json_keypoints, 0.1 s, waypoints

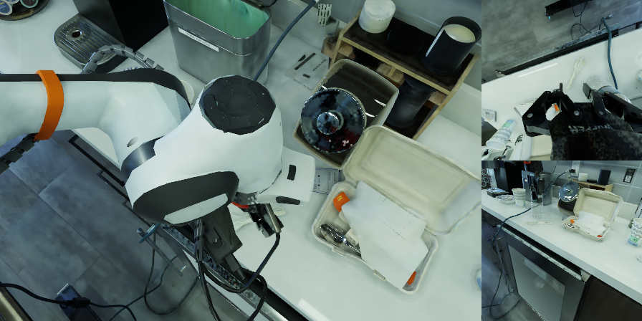R 559 -235 141, 7 -4 -100, 27 96 -2, 54. Camera 390 -359 752, 34 31 -89, 66 -75 -1
{"arm": {"points": [550.7, -231.0, 260.5, 549.1, -270.8, 141.4, 569.3, -200.0, 140.2]}}

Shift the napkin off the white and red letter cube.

{"arm": {"points": [587.0, -270.4, 248.5, 584.8, -311.1, 128.9, 607.3, -235.1, 128.9]}}
